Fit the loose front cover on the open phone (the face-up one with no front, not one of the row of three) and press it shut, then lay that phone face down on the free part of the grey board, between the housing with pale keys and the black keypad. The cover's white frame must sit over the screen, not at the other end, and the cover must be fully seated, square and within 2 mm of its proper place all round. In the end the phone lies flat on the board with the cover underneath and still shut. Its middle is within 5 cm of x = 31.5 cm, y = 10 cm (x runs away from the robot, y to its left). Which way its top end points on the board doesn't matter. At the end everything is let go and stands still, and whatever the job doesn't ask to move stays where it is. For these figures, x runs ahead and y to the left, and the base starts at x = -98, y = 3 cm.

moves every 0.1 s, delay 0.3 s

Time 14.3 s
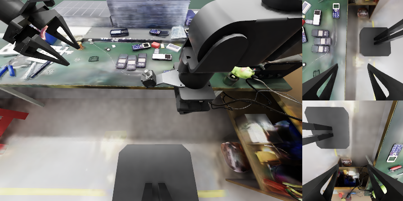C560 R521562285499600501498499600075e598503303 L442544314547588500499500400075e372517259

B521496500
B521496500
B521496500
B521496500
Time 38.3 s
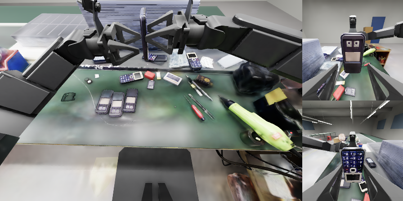C560 R496533324400500500500500600052e614530293 L492540324600498500500500400075e391556274

L508500499
L508499499
L505500498
L503500499
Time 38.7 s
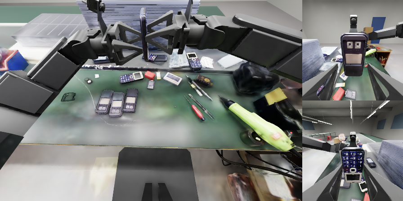C560 R496533324400500500500500600052e614530293 L494540324600498501501500400075e393557275

L502500499
L502500499
L502500499
L502500499
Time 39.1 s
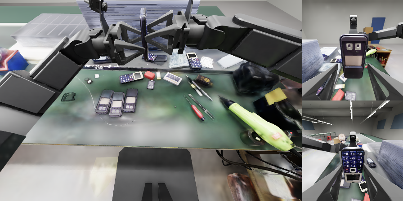C560 R496533324400500500500500600052e614530293 L495540324600498500500500400075e393558275

hold
hold
hold
hold
L500499500500499499460
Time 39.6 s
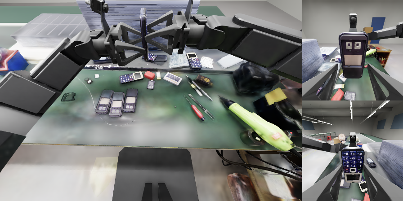C560 R496533324400500500500500600052e614530293 L496541324600498500500500400075e394558275

L500499500500499499460
L500500499501500500460
L500499500500500500460
L500499501500500500460
L499499500500500500460
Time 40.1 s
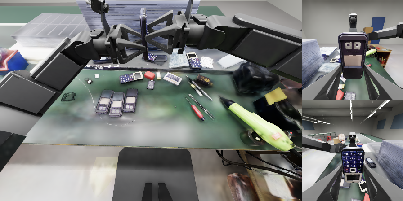C560 R496533324400500500500500600052e614530293 L496540324600498500500500400053e394558276

hold
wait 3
R500499501500500500525
R500499500500500500525
R500499500500500500522
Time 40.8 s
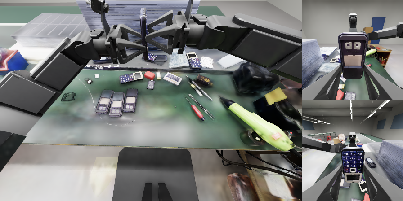C560 R496533324400500500500500600052e614530293 L496541324600498500500500400053e394558276

R500499500500500500505
hold
hold
hold
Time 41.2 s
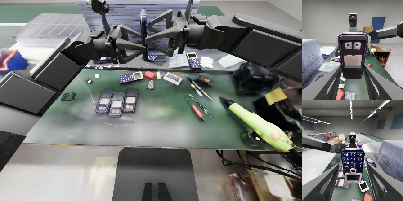C560 R496533324400500500500500600075e614530293 L496541324600499500500500400053e393558275

R502500500 L489501502500500501490
R505500500 L479502503500500503490
R507500500 L474509514500498511490
R509500502 L474513523500497518490
R513500503 L480511527501497520490
R516500504 L484512526501498520490
